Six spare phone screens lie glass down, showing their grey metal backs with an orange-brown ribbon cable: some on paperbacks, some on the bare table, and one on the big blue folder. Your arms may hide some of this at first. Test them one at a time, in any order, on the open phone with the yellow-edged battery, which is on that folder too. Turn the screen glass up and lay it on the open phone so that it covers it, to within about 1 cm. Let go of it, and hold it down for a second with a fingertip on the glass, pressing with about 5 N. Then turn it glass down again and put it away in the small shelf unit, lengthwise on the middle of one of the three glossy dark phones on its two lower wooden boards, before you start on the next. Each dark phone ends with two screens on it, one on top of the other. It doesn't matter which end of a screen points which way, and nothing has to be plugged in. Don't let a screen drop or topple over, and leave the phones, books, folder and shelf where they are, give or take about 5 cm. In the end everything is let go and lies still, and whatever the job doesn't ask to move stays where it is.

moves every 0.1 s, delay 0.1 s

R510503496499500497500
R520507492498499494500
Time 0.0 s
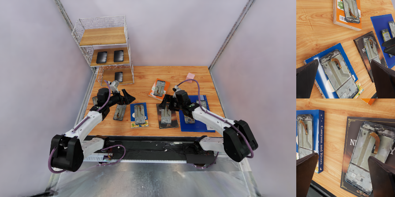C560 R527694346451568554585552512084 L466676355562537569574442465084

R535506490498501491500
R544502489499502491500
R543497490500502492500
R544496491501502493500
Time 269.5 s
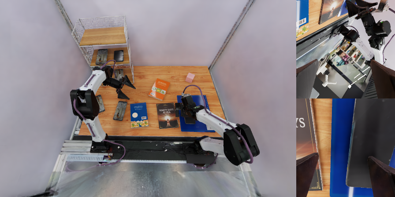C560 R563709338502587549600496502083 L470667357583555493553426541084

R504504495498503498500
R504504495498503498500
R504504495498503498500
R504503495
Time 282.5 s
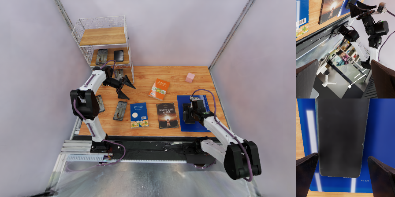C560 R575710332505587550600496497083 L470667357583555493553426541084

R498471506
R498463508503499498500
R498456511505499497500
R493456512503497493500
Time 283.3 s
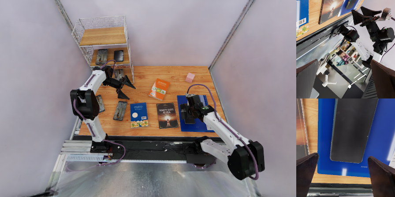C560 R569699330506589544599488509083 L470667357583555493553426541084

R497484514506497492500
R505494516509500497500
R509500515509501498500
R511504514509501499500
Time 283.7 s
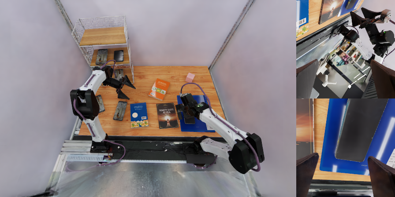C560 R566698331509590543597482516083 L470667357583555493553426541084

R510501513509501499500
R507496515510501500500
R504494516510500501500
R503491516509500501500
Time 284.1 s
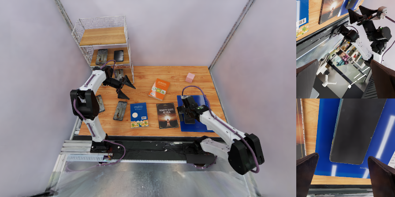C560 R569703330511590543597481515083 L470667357583555493553426541084

R503492514508500500500
R502492512507501500500
R503493510506501500500
R503492510506501500500
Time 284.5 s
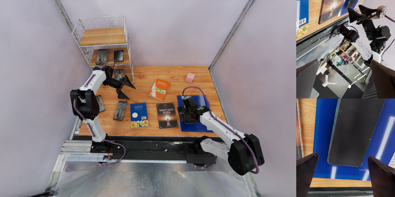C560 R570705330511589543597481515083 L470667357583555493553426541084

R502490511506501500500
R501489512507500500500
R500489513507500500500
R500489513507500500500
R500488513507500500500
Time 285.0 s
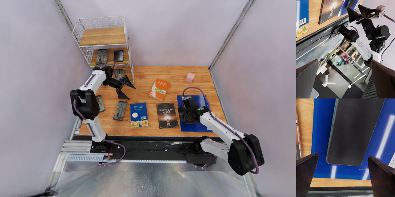C560 R570705329512590543597481514083 L470667357583555493553426541084

R500489512506500500500
R501490510505500500500
R501492508504501500500
R501494507503501499500
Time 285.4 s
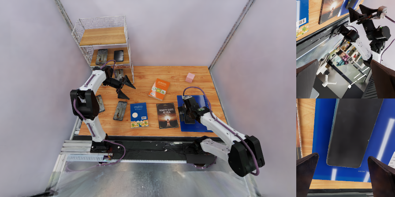C560 R570704331511588546597481514083 L470667357583555493553426541084

R500494506
R499495505
R499496503
hold
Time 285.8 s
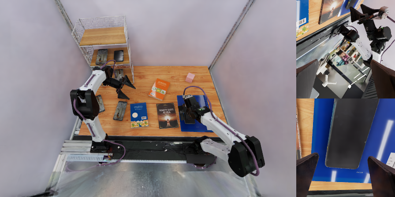C560 R571703332512587548597480512083 L470667357583555493553426541084

hold
R500502499
R499502499
R499502499
R499502499
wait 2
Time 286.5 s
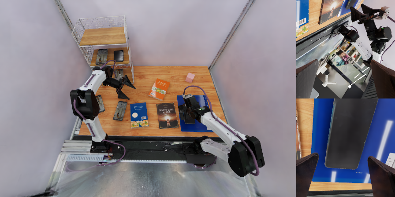C560 R571702333512587548597480512083 L470667357583555493553426541084

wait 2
R499503501501500501500
R499505503
R500511503501501502500
R502517500
R504520497
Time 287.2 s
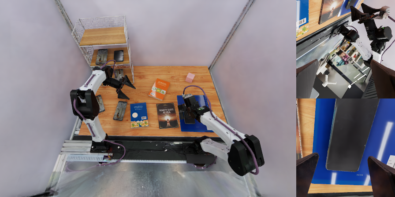C560 R570703334511586550597480512083 L470667357583555493553426541084

R505523493497501500500
R506519492497500500500
R507516492497499500500
R507513492497501503500
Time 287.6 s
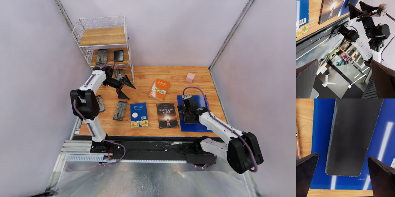C560 R571706334512586550597480511083 L470667357583555493553426541084

R506511492497502506500
R504511491498505510500
R502512489498507513500
R502512487499508513500
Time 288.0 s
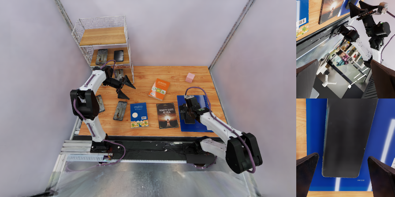C560 R573708334511587549598484506083 L470667357583555493553426541084

R502511488499509513500
R501510490499506510500
R499509491499503507500
R497508492499501505500
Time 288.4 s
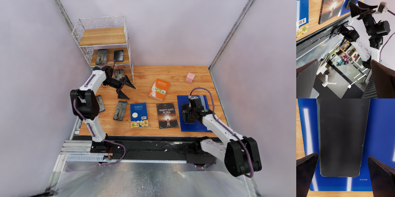C560 R575709333508587548600492497083 L470667357583555493553426541084

R497507492499500504500
R497507492499500504500
R497507492498499503500
R498506493498499503500
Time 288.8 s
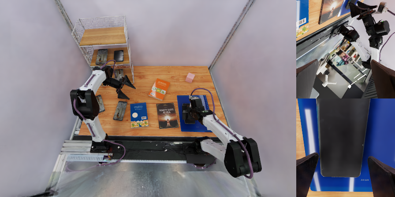C560 R575709332507587548600494497083 L470667357583555493553426541084

R499504496
R500502498
hold
hold
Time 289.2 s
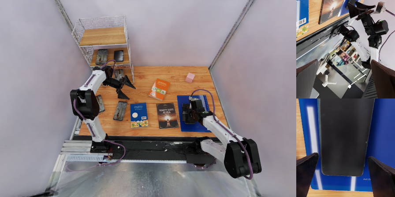C560 R574711330504588547600497497083 L470667357583555493553426541084

hold
hold
R501499501500500499477
R501499501500500499477
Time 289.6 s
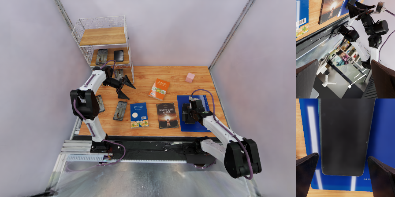C560 R574711330504588547600497497081 L470667357583555493553426541084

R501499501500500499484
R501499501500500499486
R501499501500500499486
R501499501500500499486
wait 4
R501491500 L498502501498497499500
R501483498498501499490 L496503501496494499500
R502469498 L489508497491489498500
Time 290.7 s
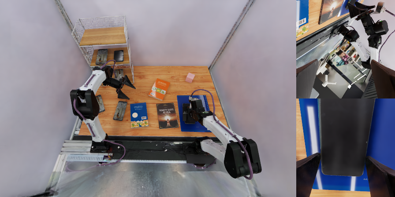C560 R574711330504589546600496497076 L470667357583555493553426542084

R501457500 L483511493487486498500
R497451504504499498490 L479510489485484498500
R494452505507497496490 L479506488486483498500
R485466504511494495490 L489499487490488498500
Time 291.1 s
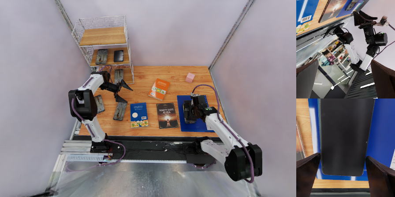C560 R574699332505587548600496497076 L464673355584555496546434560084

R476478505514491494490 L499495487493493499500
R468484508518489494490 L512486490499500500500
R465485512520489495490 L522482490503504501500
R464486516523489496490 L524481490505506501500
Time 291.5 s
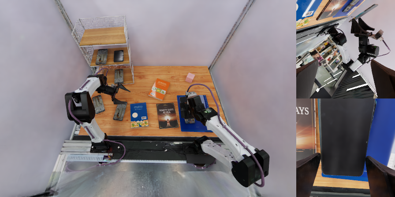C560 R565691333502580559599489512076 L462674352584555498541440569084

R463483519525489497490 L522481491506507501500
R460481519526489497490 L512485496506504500500
R458478519527487498490 L506489499505502500500
R471482516521492499490 L503492499504501500500
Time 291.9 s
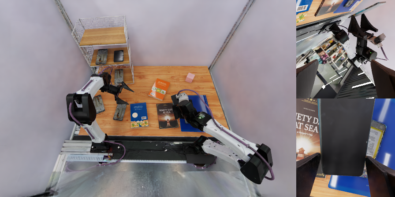C560 R555689335496570571595481524076 L468671350583555495545438565084

R471483515520492498490 L503492498503501500500
R468483514520491498490 L503492498504501500500
R457482512523486497490 L503492498504501500500
R453480510524484497490 L502492499503501500500
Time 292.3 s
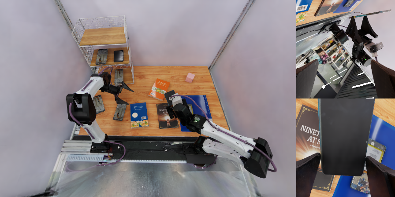C560 R545685339488556582591474532076 L468670350583555495545438565084

R453477511526484498490 L502494499
R453473511526484499490 L501497500
R453472509527484500490
R453471508527484500490
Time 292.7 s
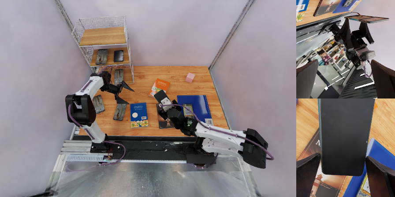C560 R529682340472540587580459544076 L469668350583555496545436562084

R453471506527483500490
R453470505526483500490
R453469503526482501490
R451469500526481501490
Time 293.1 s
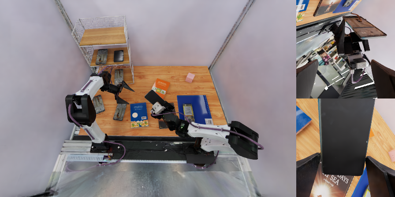C560 R516679342460524588569444546076 L469668350583555496545436562084

R451471497525480501490
R455473495523480501490
R462473495519482503490
R467474495516484504490
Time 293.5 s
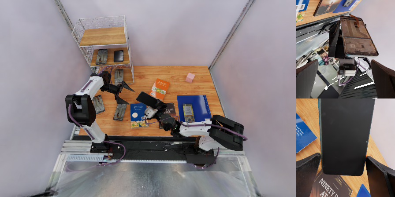C560 R504678343448512584557431545076 L469668350583555496545436562084

R470476495514486505490
R472479496512488505490
R475480496510490505490
R476477497509491506490
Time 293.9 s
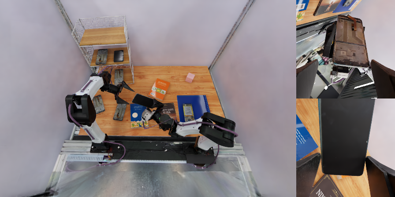C560 R499678342440507580549425543076 L469668350583555496545436563084

R480474497507492508490
R480477498506493508490
R482482498505494507490
R482485499505494506490
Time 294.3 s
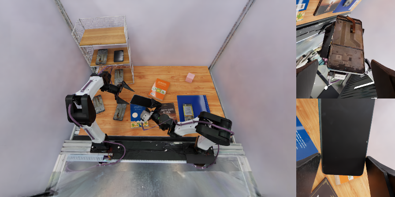C560 R496677343437504578547422542076 L469668350583555495545436563084

R484485499504495506490
R486482498504495507490
R488480498503495508490
R488479498503495508490
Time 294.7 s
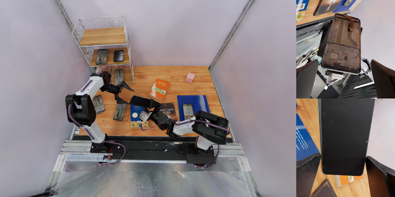C560 R494679343437505577545421542076 L469668350583555495545436563084

R489481498503496508490
R490481498503496508490
R491482498503497507490
R494488498502497505490
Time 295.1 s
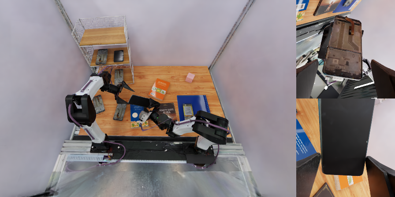C560 R493676343435502576547422542076 L469668350583555495545436563084

R496493499501498503490
R498498499
hold
hold
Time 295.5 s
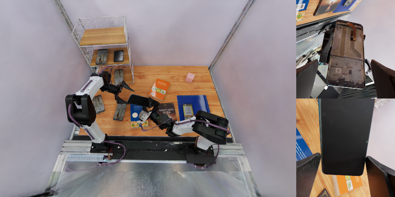C560 R491673342433498574549423542076 L469668350583555495545436563084

hold
R501502500
hold
hold
R501502500
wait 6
L501499499
L502498497501499500500
L504497493
L505495489502498500500
L506494486
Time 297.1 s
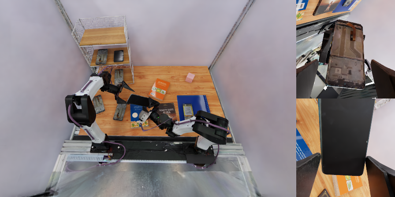C560 R491673342433498574549423542076 L469668349583555496545437563084

L506494487
L504496492
L504498495
L504499496
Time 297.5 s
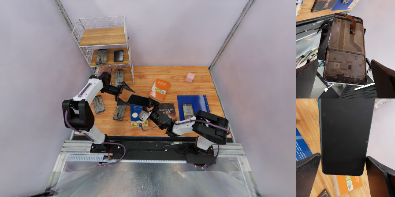C560 R491673342433498574549423542076 L471665346583555498544435562084

L504498497501500500500
L505497498503501500500
L504497498507503500500
L503497499511505500500
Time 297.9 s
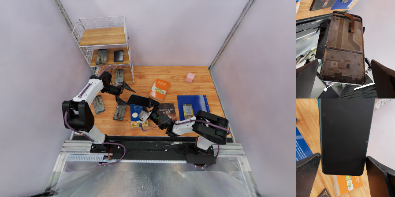C560 R491674342433498574549423542076 L472664345583555497545436562084

L502496499515507499500
L502495499518509499500
L501495500518509499500
L501495501518508499500
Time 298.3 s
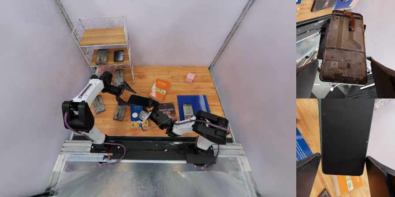C560 R491674342433498574549423542076 L473664344584555497547432556084

L500496502514506499500
L500496502512505499500
L500496502510503499500
L500496502508503500500
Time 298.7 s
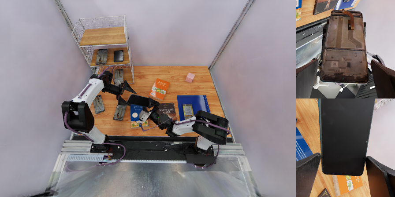C560 R491674342433498574549423542076 L473663344584555497549427548084

L500497502507502500500
L500497502507502500500
L500498501505501500500
L500498501504501500500
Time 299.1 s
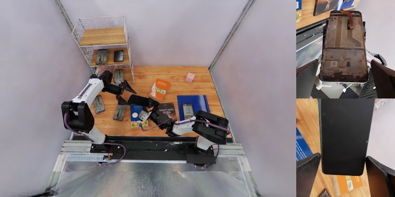C560 R491674342433498574549423542076 L473663344584555498550426545084

hold
hold
hold
hold
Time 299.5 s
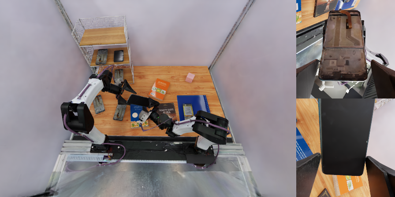C560 R491674342433498574549423542076 L473662344584555499550424542084

hold
L500501501499500500477
L500501501500500500477
L500501500499500500483
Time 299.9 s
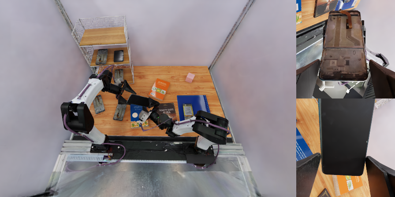C560 R491673342433498574549423542076 L473662344584555499550424542077

L500500500499500500487
L500500500499500500487
L500500501499500500487
hold
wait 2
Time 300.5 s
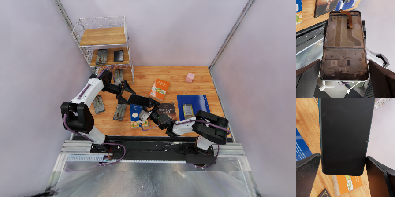C560 R492673342433498575549424542076 L473662344584555499550424542076

hold
hold
hold
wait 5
R500501500500500499514
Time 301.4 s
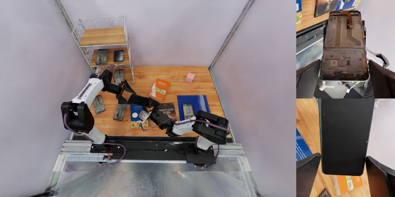C560 R492673342434498575550424542076 L473662344583555498551425542076

R500500500500500499509
R500500499500500499508
hold
R504499496500501500500 L500500499
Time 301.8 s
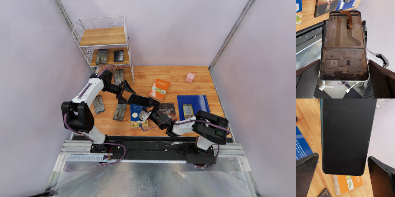C560 R492674342433499574548423542083 L473663345583555498551425542076

R507499493500502499500
R511503487498502498500 L495503503500498501490
R513506483497503497500 L491506508499497502490
R511505485492504499500 L486503511504496505490
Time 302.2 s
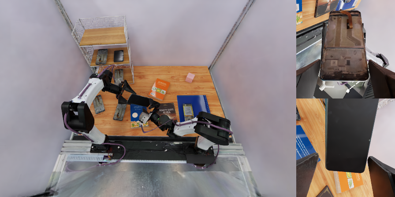C560 R492674340432500573547423543083 L473663345583555498551425542076

R509501489488505503500 L482500513509496509490
R508497501482508507500 L479494513516496513490
R507496510477510510500 L477490512522496516490
R503497512473510511500 L474486509525495518490
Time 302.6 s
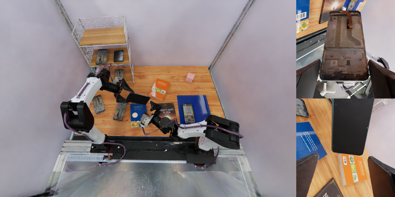C560 R494674335432505573546426549083 L469663348581559503552426542076

R500497512470509512500 L472482508528495519490
R502499510469509512500 L471480509528494519490
R501502508468508511500 L470481511527494520490
R501500507469508511500 L469482513527493520490
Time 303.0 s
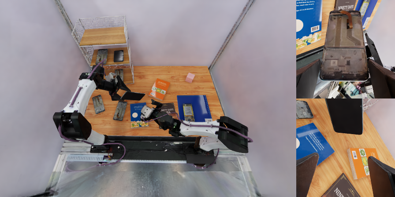C560 R495672337436517575557444560083 L463659350571567520562427529076

R500497506469508512500 L468482514527493520490
R501494506470508512500 L467480515528492520490
R500491506471508513500 L467479515528492520490
R500489506471508513500 L467478516528492520490
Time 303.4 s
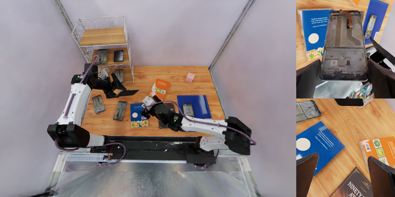C560 R495672340439533572566470569083 L455653352557571541573433516076

R500488505471508513500 L466479516528492521490
R500488505471508513500 L465479516528491521490
R500488505471508513500 L465480516528490521490
R499490505471508512500 L464480516527490520490
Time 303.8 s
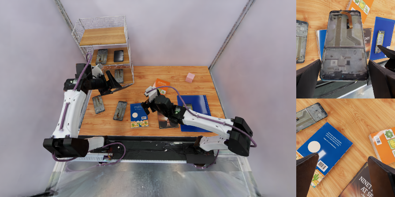C560 R496668342440544567573495569083 L447647354543567560582443505076

R499493504471508512500 L464478517527490520490
R498495504470508511500 L463476518528489520490
R498496504470507511500 L463474518529489521490
R498493506470508511500 L463472517529489521490
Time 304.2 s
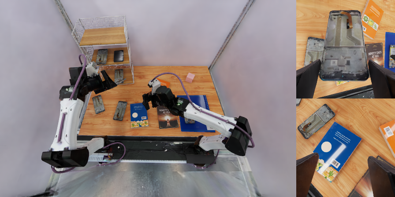C560 R496664344439552560576517563083 L441642355531560574588453501076

R498491506471508511500 L463468517530488521490
R498490505471508511500 L463466517530488521490
R498490504471507511500 L463465517531488520490
R498490505471507511500 L462463516531488520490
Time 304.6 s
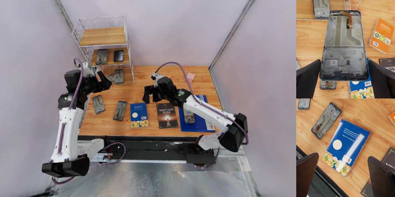C560 R497662346438560551578539549083 L433637357517546587595468498076

R498491505470507511500 L462461515532487520490
R498490505470507511500 L464458513532487520490
R498490505470507511500 L465456511533488520490
R499488505471507511500 L465457512531487518490
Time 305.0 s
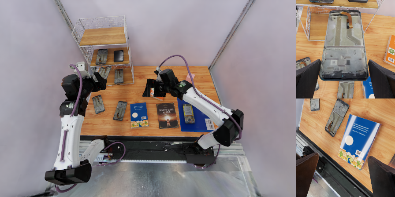C560 R497658349434565538575559529083 L425632359504526597599486499076

R499488505471508511500 L465460514529487516490
R499487505471508511500 L471469526523489512490
R499487506471508511500 L476477536518491508490
R499488506472507510500 L481484545513492506490
